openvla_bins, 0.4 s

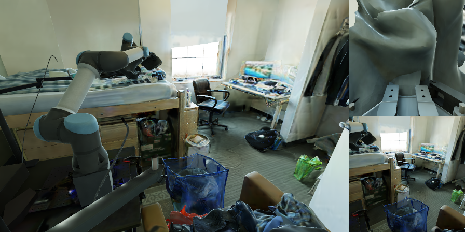R -446 -557 1503, -32 17 93, 65 75 9, 14. Camera 1434, 0 -92 -39

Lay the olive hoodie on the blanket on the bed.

131 129 129 124 126 134 0
